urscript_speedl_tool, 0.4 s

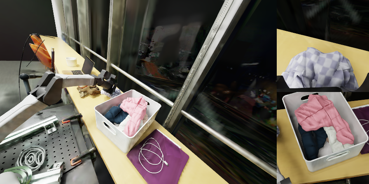R -144 482 745, 38 58 72, 89 0 -46, 51. Camera 566, 11 49 87, 98 -21 0

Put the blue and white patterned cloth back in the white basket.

speedl(in_tool([-0.005, 0.000, 0.005, 0.00, -0.01, 0.00]), a=5)
rq_move(220)
